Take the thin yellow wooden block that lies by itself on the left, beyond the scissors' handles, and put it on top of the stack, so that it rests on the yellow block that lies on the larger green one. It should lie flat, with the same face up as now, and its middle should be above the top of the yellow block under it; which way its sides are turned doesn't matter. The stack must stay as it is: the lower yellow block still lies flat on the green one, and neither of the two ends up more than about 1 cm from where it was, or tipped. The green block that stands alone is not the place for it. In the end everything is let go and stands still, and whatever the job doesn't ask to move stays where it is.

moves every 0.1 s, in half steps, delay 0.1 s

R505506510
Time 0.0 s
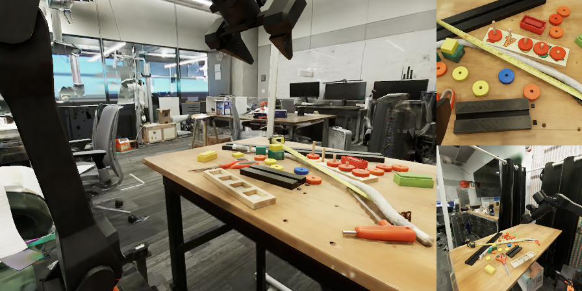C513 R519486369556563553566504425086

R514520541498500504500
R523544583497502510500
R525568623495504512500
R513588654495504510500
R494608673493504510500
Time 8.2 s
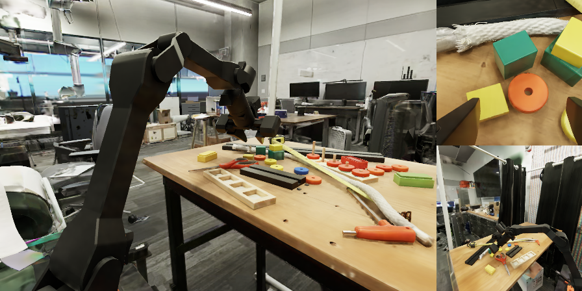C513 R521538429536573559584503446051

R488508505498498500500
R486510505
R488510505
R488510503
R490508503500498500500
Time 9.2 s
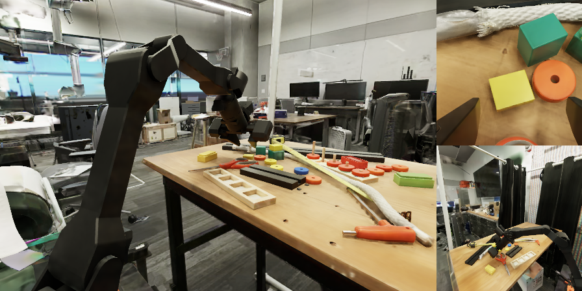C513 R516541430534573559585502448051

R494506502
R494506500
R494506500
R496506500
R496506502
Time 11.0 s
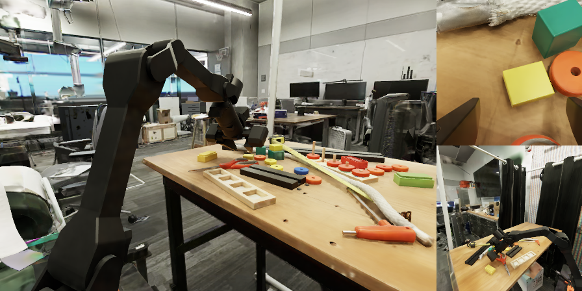C513 R513546432534573559585502448051

R504516506
R504518508
R506516506
R504512506
R504510504
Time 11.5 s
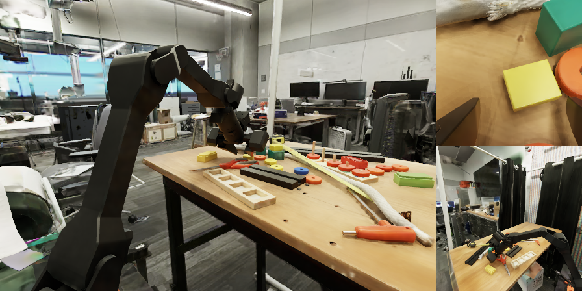C513 R514549433534573559585502448051

R502508504
R502506506
R502506504
R502504502
R500502504
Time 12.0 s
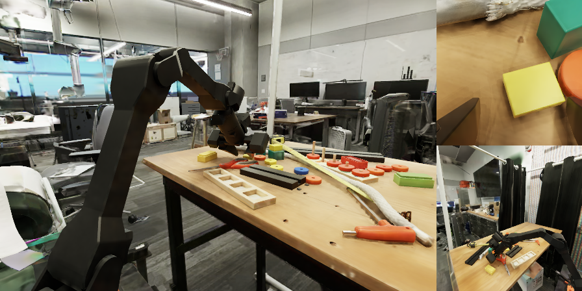C513 R515550434534573559585502448051

R500502504
R496500506
R496502506
R496504504
R496502504
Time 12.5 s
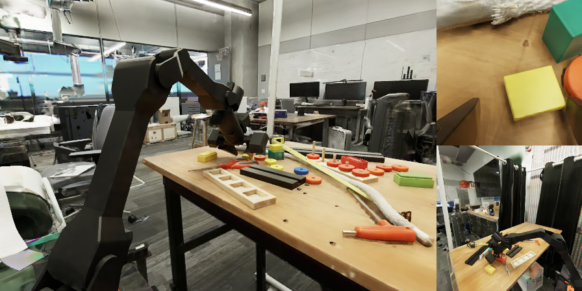C513 R514550435534573559585502448051

R496502504
R494502504
R494502504
R494502504
R494502504
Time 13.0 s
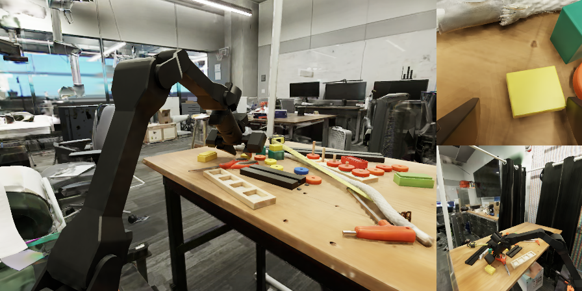C513 R513551436534573559585502448051

R494502504
R496500504
hold
hold
hold
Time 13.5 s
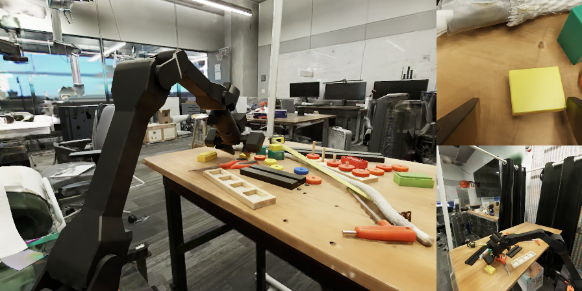C513 R512550437534573559585502448051

hold
R506502506
R511500511
R511500511
R509500510
R506500506
R502500504
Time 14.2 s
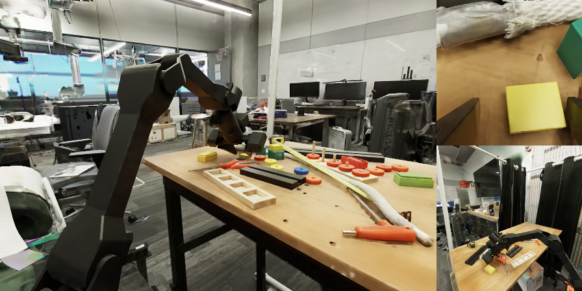C513 R514551439535573559585502447051

R500500502500500500471
R500502502500498500471
R500502502500498500484
R500500500500500500495
R500500500500500500495
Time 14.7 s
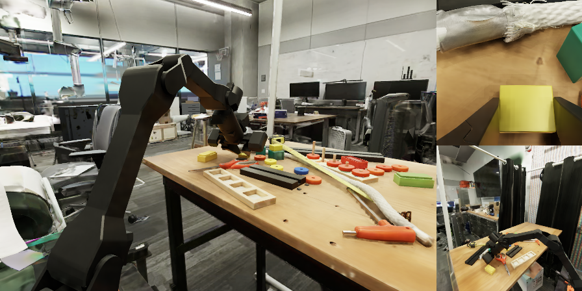C513 R515551439534573559585502448028

R500502500500500500495
R500494500500500500505
R500488500
R500480500
R498478500
R498478498
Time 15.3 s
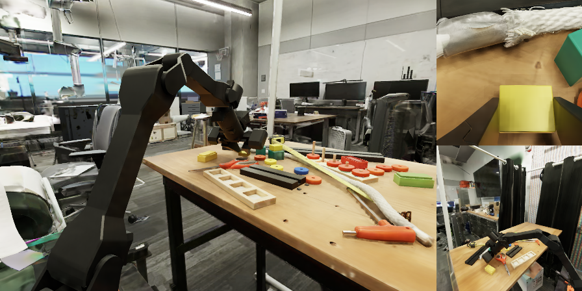C513 R515549440534573559585502448028

R498476498
R498476496
R498474494
R496474494
R498474494
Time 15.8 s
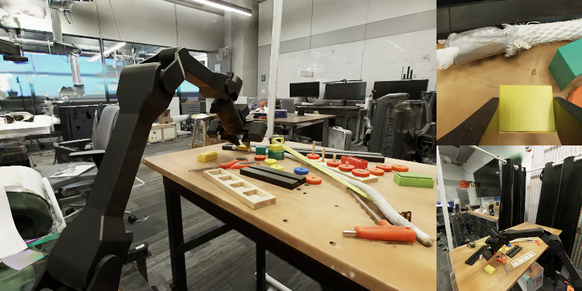C513 R514543439534573559585502448028

R498484496
R498494498
hold
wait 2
R535486474500504500500
R596462424502508500500
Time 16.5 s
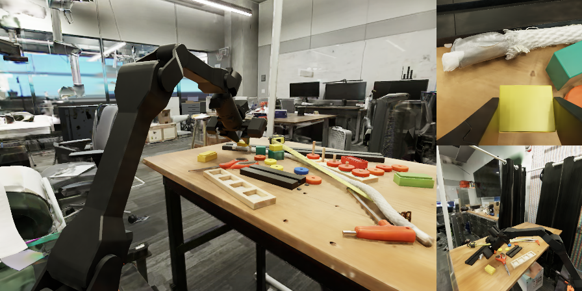C513 R514540438534573559585502448028

R611454405502510500500
R561472444
R507494490
R494502504
hold
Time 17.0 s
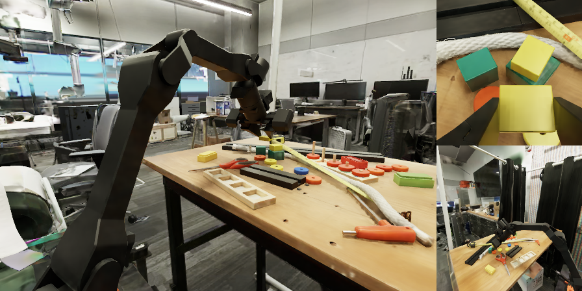C513 R529534425537573558583503444028

hold
hold
hold
R506500508
R515500515
R519502517
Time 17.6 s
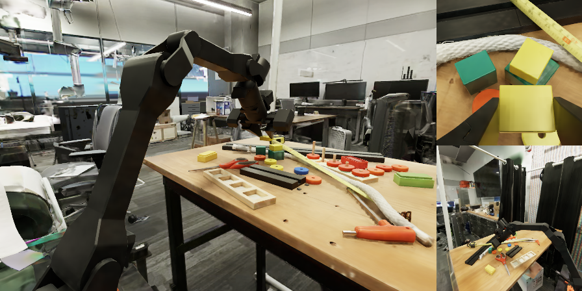C513 R530534426537573558582503443028

R519504517
R511502509
R509502510
R513504511
R513502511
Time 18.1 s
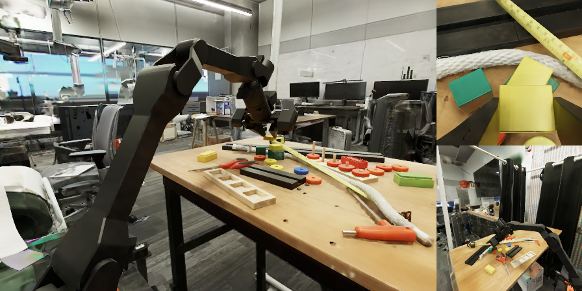C513 R534534430537573558582503443028

R511504509
R511504509
R511506509
R508504506
R506504506
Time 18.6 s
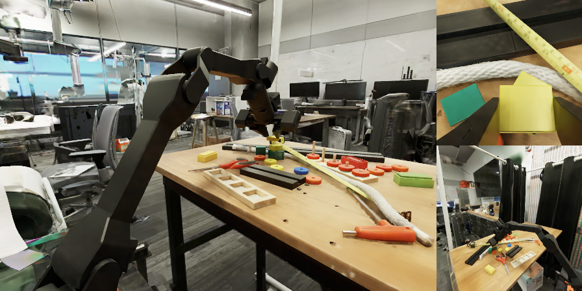C513 R536535432537573558582503443028

R506504506
R506506506
R506506506
R504504506
R504504504
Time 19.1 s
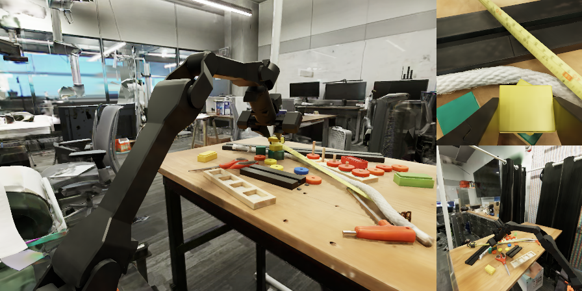C513 R538536434537573558582503443028

R504504502
R504506502
R504508504
R504508504
R504508502
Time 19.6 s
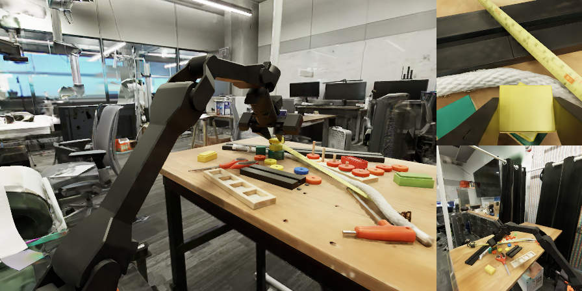C513 R539538434537573557582503443028

R502506502
R500508502
R500510500
R502506500
hold
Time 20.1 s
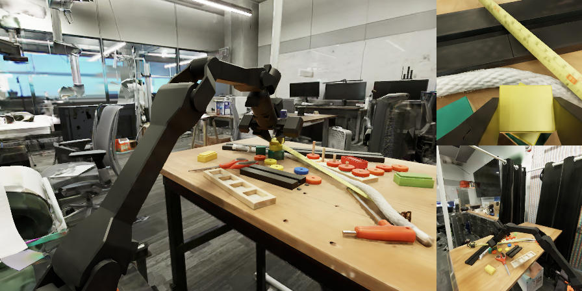C513 R539539435537573558582503443028

hold
hold
hold
R500502500500500500523
R500498500500500500523
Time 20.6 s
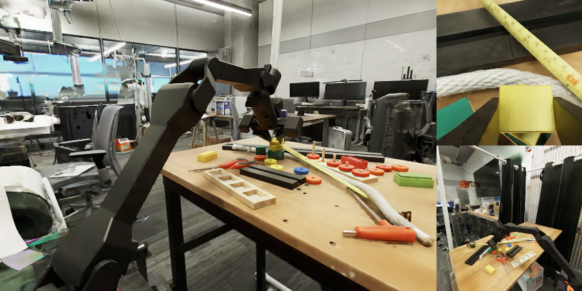C513 R539539435537573558582503443033

R500496500500500500514
R500494500
R498490498500500500505
R498486496500500500505
R496482494500500500512
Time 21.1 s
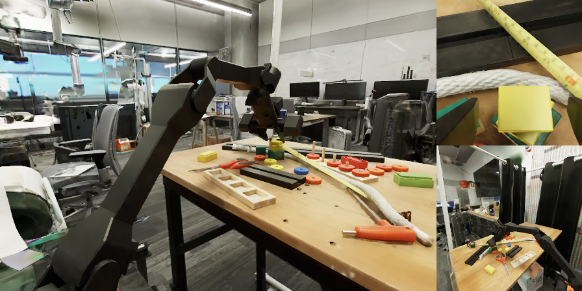C513 R539538435537573557582503443055

R493478490500500500509
R491476488502500498508
R491478488
R491482486
R491482484
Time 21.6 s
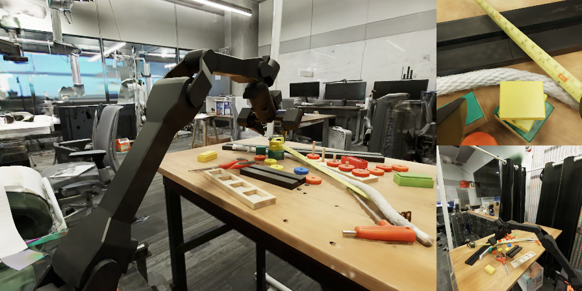C513 R538533432537572558582503443067

R487482485
R489484485
R493492490
R498496496
hold
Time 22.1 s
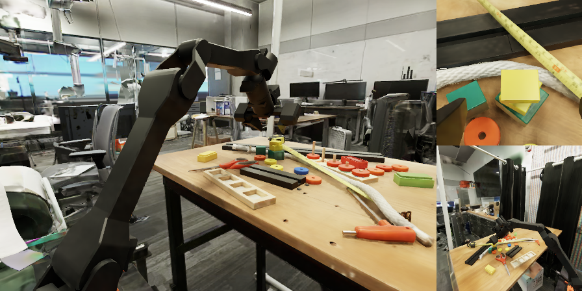C513 R535530429537572558582503443067

hold
hold
hold
hold
hold
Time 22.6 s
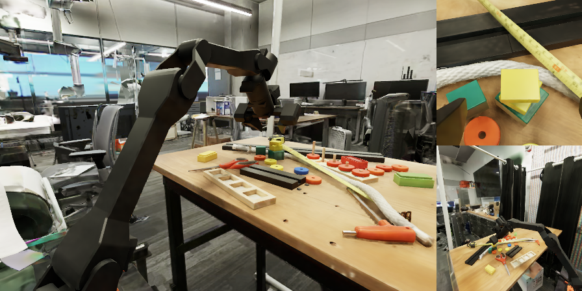C513 R535530429537572558582503443067

hold
hold
hold
hold
hold
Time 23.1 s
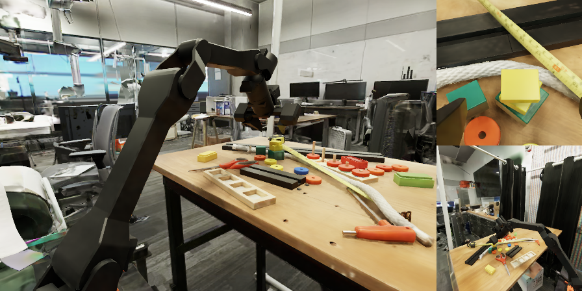C513 R535530429537572558582503443067

hold
hold
hold
hold
hold
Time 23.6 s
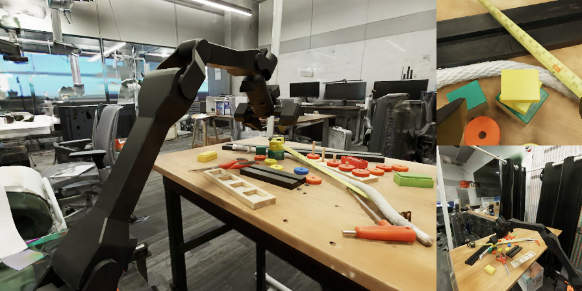C513 R535530429537572558582503443067

done
